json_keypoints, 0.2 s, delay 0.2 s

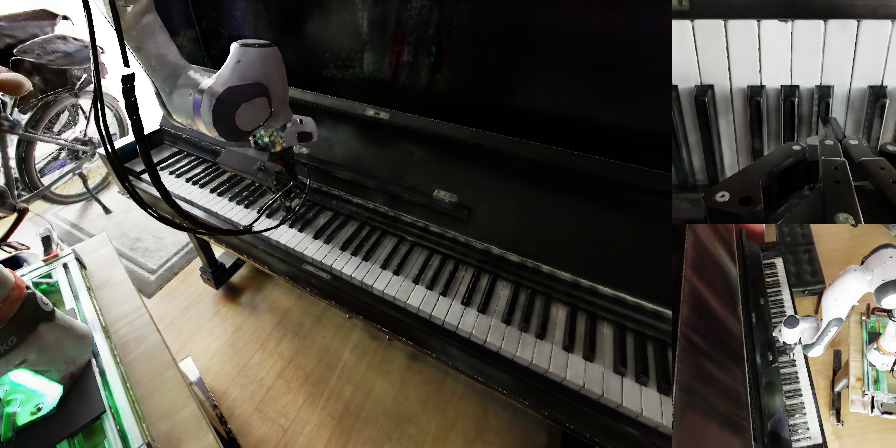R 483 58 31, 1 -1 -100, -30 96 -2, 1. Camera 209 -469 530, 45 56 -70, 76 -65 -4
{"arm": {"points": [481.7, 59.7, 150.7, 485.7, 48.1, 30.9, 479.6, 68.0, 30.6]}}

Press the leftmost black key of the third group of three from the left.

{"arm": {"points": [484.1, 59.3, 138.3, 486.5, 49.8, 18.2, 480.4, 69.0, 18.3]}}
